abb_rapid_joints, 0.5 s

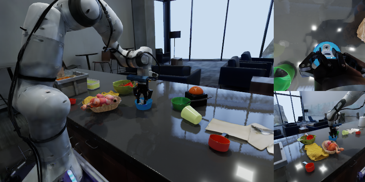R joints 4 20 -1 -114 1 120 -1, 537 23 43, -26 -2 -97, -5 100 0, 47. Camera -110 -521 436, 70 62 -34, 64 -76 -7
MoveAbsJ [3.8,19.9,-1.3,-114.0,0.9,119.9,-1.1], vmax, fine, tool0;
g_MoveTo 47.0;

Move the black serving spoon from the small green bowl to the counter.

MoveAbsJ [2.1,13.9,-2.7,-108.6,1.2,110.1,1.1], vmax, fine, tool0;
g_MoveTo 38.2;
